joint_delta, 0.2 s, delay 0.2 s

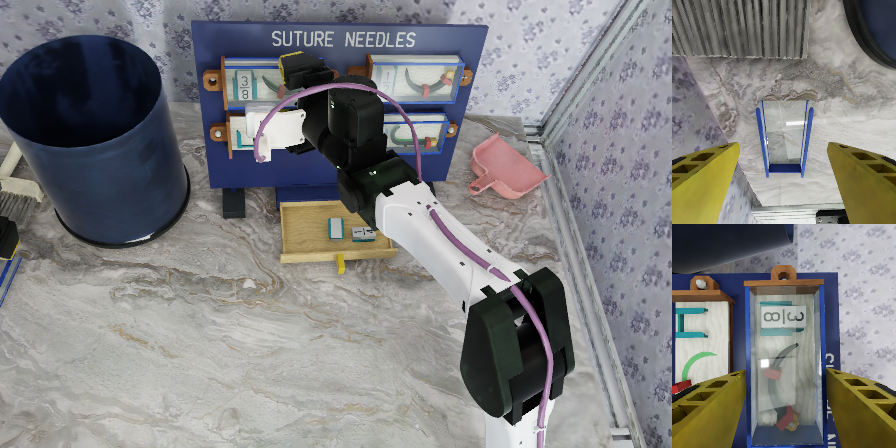R joints 26 120 101 7 -4 -85, 569 -9 269, 84 50 -21, 23 1 97, 70. L joints 20 127 111 -74 0 28, 399 460 72, -2 0 -100, -12 -99 1, 85. Camera -1 2 841, 51 -11 -85, -4 -99 11

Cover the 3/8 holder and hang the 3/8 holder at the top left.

R494529540484493500487 L500500500500500500501
